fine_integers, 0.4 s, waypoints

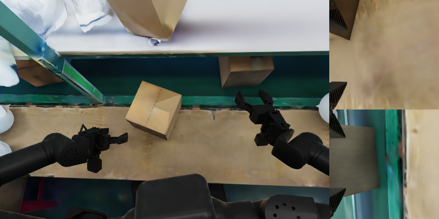R 418 -389 113, 83 -3 -55, 10 99 10, 89. L 346 217 61, 32 -31 -90, 40 90 -17, 91. Camera 150 -30 1043, 26 2 -96, -16 -99 -6
41774,-38933,11290,1635,21534,513,8922,34552,21740,6094,5185,26867,-3538,9060

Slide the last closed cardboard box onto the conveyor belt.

41766,-38927,11274,1629,21536,501,8975,30237,16687,8114,5800,26632,-5343,8984
